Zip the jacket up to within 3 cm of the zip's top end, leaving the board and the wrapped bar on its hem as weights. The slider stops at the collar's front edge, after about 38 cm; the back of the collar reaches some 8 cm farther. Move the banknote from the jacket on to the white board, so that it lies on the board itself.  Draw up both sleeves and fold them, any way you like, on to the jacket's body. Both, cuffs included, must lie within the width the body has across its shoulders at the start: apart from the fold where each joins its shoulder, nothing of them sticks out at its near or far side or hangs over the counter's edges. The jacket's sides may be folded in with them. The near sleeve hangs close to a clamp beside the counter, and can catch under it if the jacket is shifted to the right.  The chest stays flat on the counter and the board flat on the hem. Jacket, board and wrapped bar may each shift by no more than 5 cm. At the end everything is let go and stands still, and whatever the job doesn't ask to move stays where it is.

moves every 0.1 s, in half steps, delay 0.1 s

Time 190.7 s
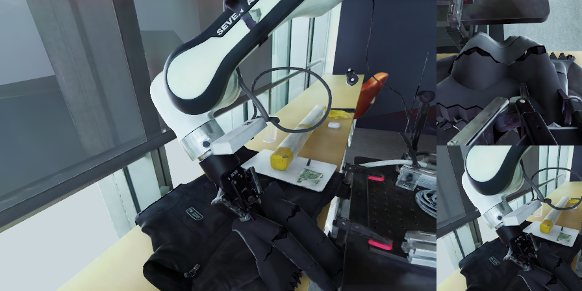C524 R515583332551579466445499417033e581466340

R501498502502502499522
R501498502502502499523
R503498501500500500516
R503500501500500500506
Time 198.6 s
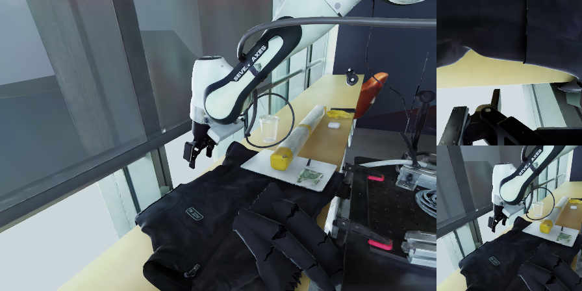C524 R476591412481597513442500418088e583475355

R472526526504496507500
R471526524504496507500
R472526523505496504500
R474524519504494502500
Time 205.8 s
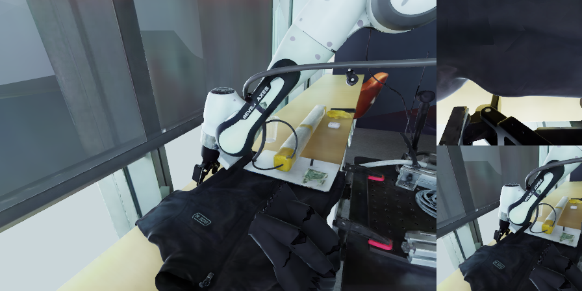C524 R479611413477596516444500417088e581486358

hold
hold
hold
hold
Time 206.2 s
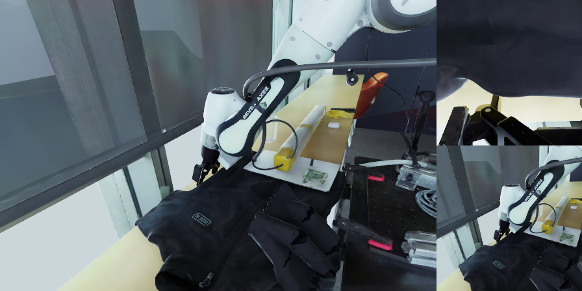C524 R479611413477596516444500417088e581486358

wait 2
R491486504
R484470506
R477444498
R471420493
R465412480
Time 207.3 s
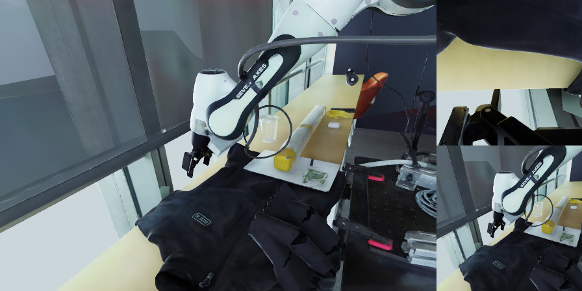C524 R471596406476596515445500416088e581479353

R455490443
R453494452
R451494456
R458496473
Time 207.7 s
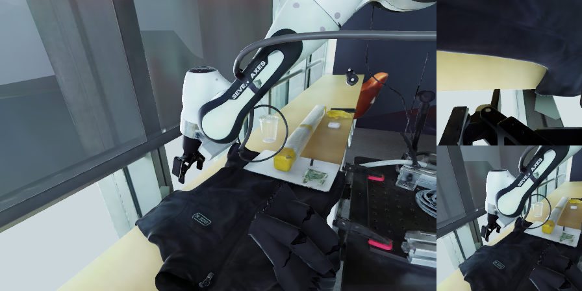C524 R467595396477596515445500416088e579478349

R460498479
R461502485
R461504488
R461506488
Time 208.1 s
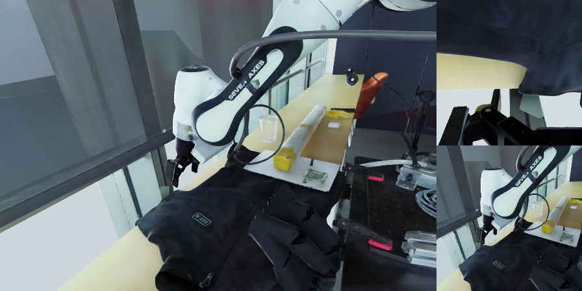C524 R464594391477596515445500417088e578479346

R462506489
R464506493
R465506494
R465504494
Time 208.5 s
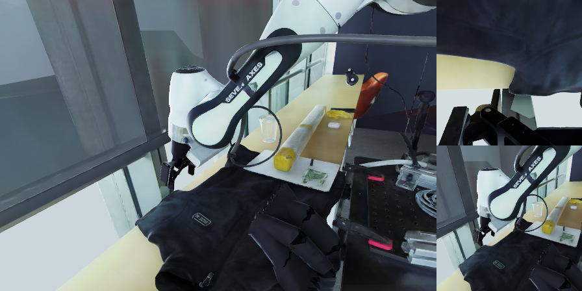C524 R462594388477596515445500417088e577480345

R468504495
R470504498
R475504502
R478504507
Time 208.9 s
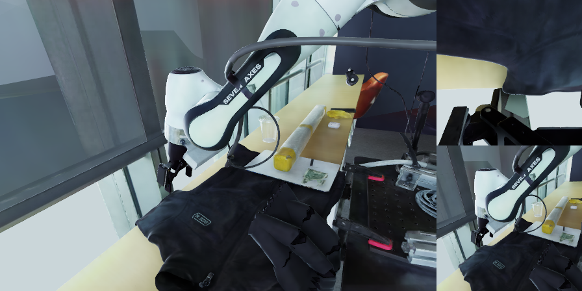C524 R460594386477596515445500417088e576481344

R479504509
R479504509
R479504509
R478504507
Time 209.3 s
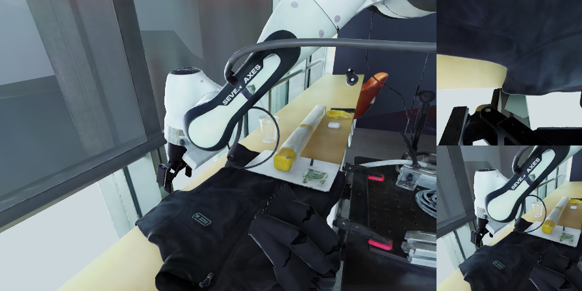C524 R460595387478596515445500417088e576482344

R480500506
R486496504
R492494503
R498494501
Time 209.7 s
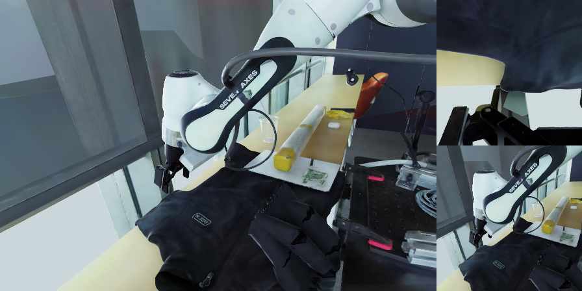C524 R457595387476596516444500417088e576485344

hold
hold
R503500498
R503500498
R503500498
R504500499
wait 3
R503500498
R501524502
R498544504
R496546505
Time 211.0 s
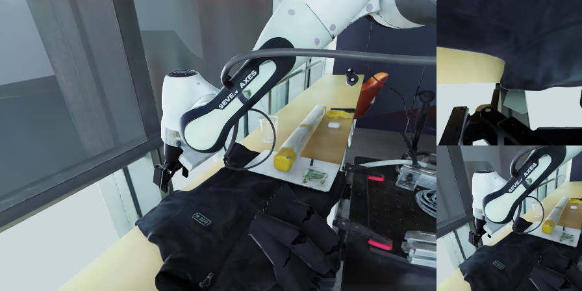C524 R458596387477596516444500417088e575486344

R488550508
R479546512
R476532511
R474528512
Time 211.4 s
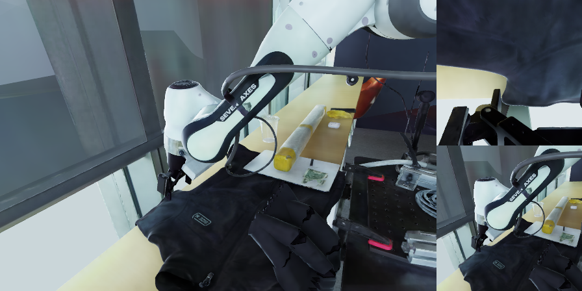C524 R459602387479596515444501417088e575489344

R474526512
R476526514
R477526513
R478524514
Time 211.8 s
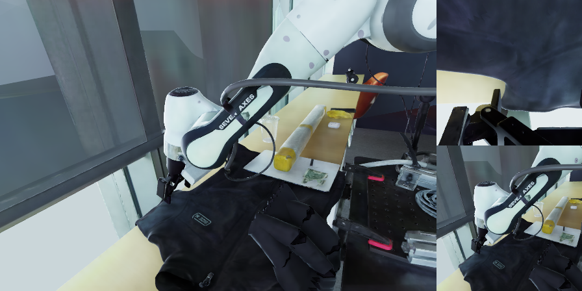C524 R457606388478596516445501417088e574494344

R480524513
R480522513
R482522512
R483516511
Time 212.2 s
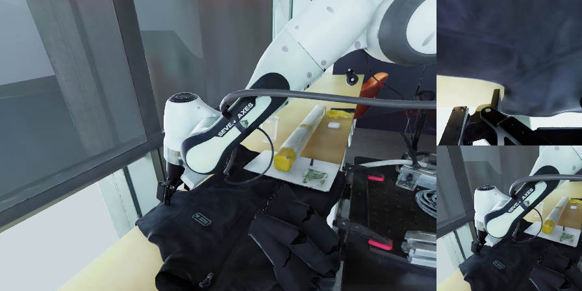C524 R457609388478596516445501417088e574498345

R485512510499500503460
R487506509499500503460
R488504511499500503460
R485504503498500504460
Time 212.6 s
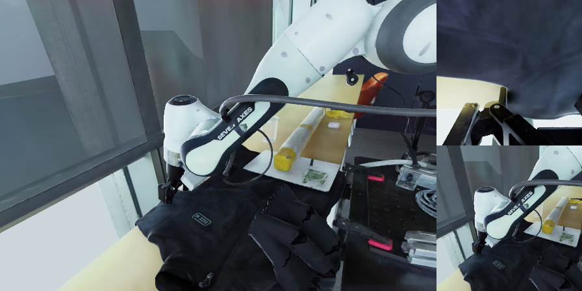C524 R456610390478596517444502417074e574500345

R487506502498500504460
R487506502498500504460
R488506501498500504460
R488506501
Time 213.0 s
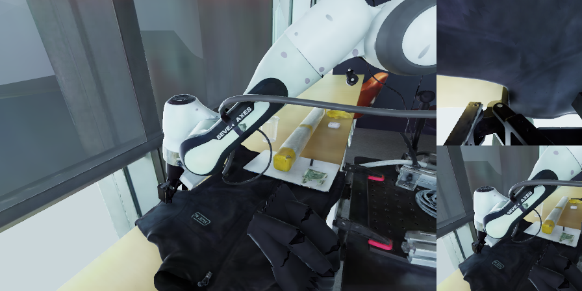C524 R456610390478596517444502417071e574501345

R490506499
R492506498
R493506497
R495506496
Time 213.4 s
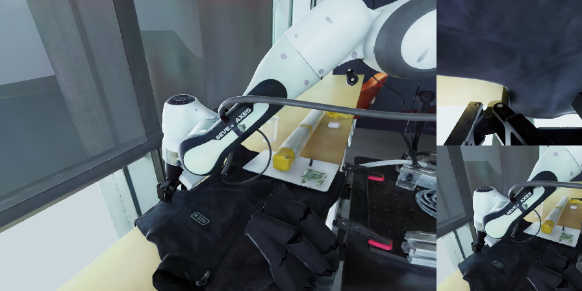C524 R455610390478596517444502417070e574502345

R495506496
R495506496
R494506494
R494506494
R494506494
R496506493
R496506493
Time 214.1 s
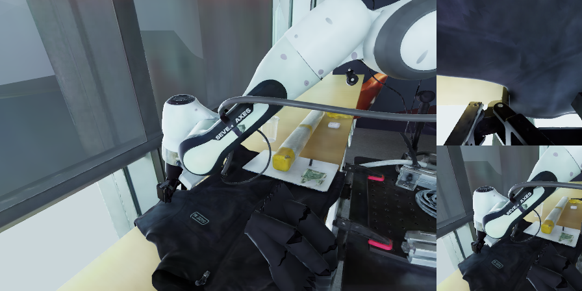C524 R455610391478596517444502417070e574502345

R496506493
R496506493
R496506493
R496506493
R496506493
R498496494
R498486494499498506490
R501476494
R503466493499498506490
R506450491500498507490
R509436489500498507490
R513420487503498508490
R518410483503500508490
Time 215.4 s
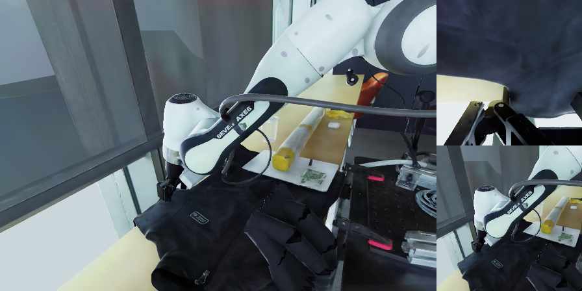C524 R455608391476596517444501417069e574499345

R524406479503500508490
R531406475504500507490
R538408470504500507490
R543410467504500507490
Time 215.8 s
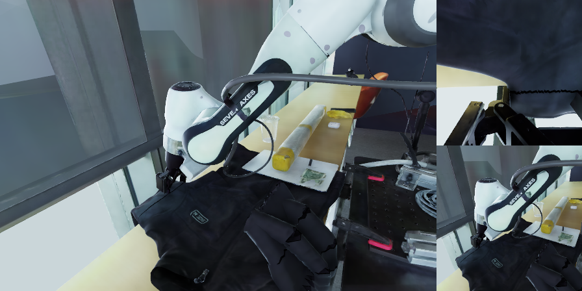C524 R456600391473595518444500417069e575490345

R548412463504500507490
R554414462504500507490
R547430466503500505490
R543446471
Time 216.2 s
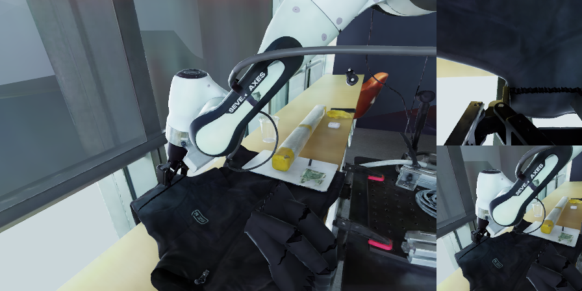C524 R458592388470593521444500417069e576480342

R536458478
R531468482
R528474484
R526476485
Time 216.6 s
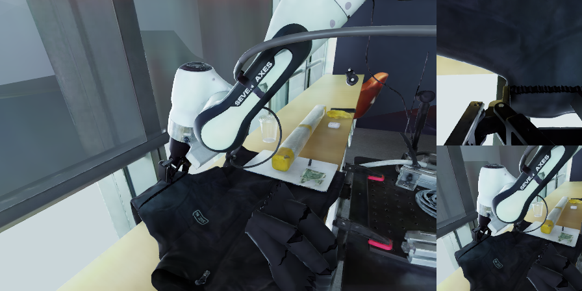C524 R460589387469593521445500417069e578475341

R524478486
R523482487
R521490491
R516500494
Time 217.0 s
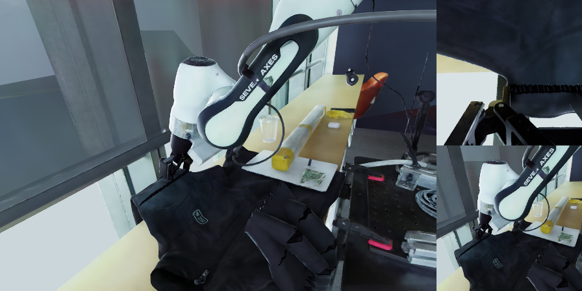C524 R462585385468592521445500417069e579471340

R511506498
R506512501
R504512502
R502514503
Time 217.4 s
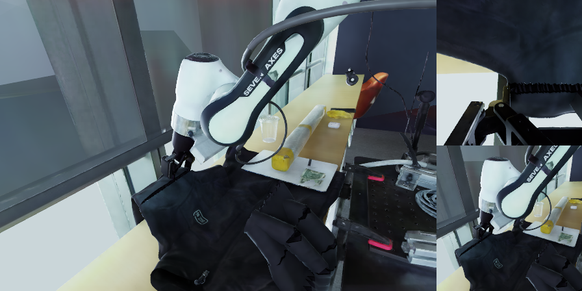C524 R463585385468592521445500417069e580469340

R502512503
R502512503
R502512503
R502512503
R502512503
R502512503
R516502494500500500490
R527492487502500503490
R542484480
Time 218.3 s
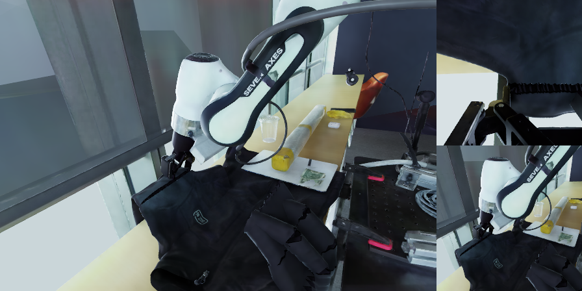C524 R462585385467592522444500417069e580468339

R555474471503500505490
R570466461504500502490
R579464457504502502490
R587466454503502501490
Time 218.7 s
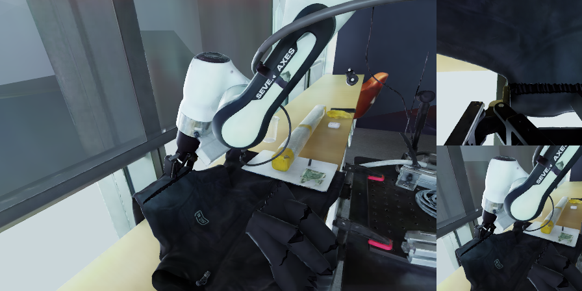C524 R465582383464590524445500417068e581465337

R591472452501502502490
R590480455501502502490
R588488459
R583496462499502498490
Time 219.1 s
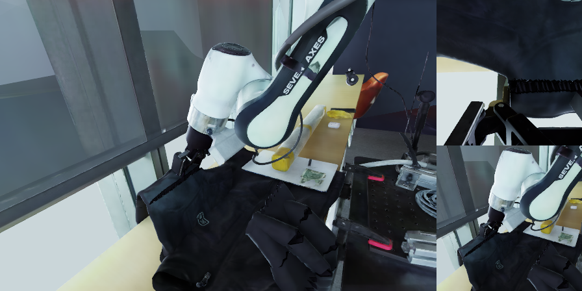C524 R472577377460588526445500416068e585457331

R569502471
R563508475
R556512480498502497490
R553514482
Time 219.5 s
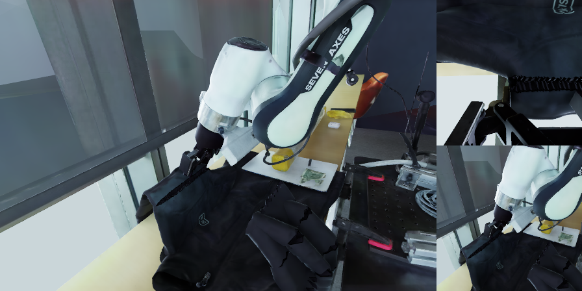C524 R477576374459587527445500416069e588453328

R553514482499502498490
R553516482
R554516483
R549518487
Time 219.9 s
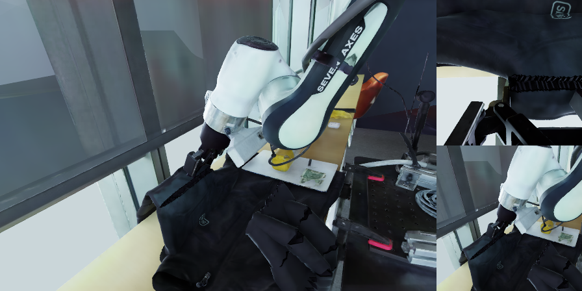C524 R480575372458587527445500416069e589451326

R544518490
R537518495
R534518497
R532518498
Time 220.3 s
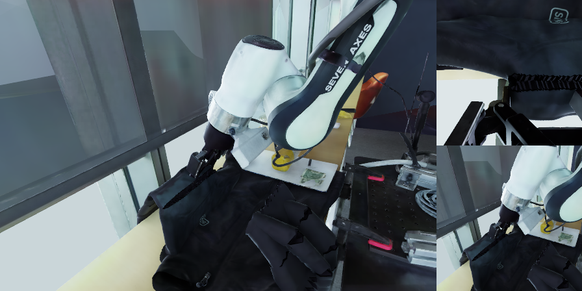C524 R481575371458587527445499416069e590450325

R532518498
R531518499
R531518499
R531518499
R531518499
R531518499
R531518499
R531518499
R529518500
R529518500
R529516500503504501490
R529514500506504506490
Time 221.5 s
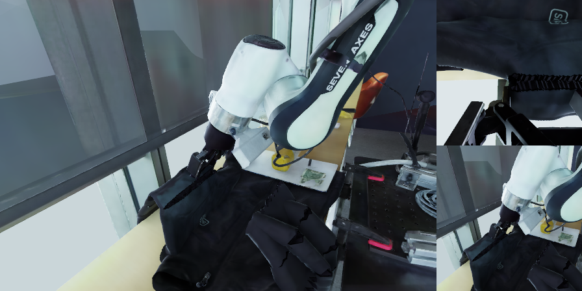C524 R482575371458587527445499416069e590450324

R527510501508504509490
R524508503511504512490
R519506507511504512490
R516502509512502514490
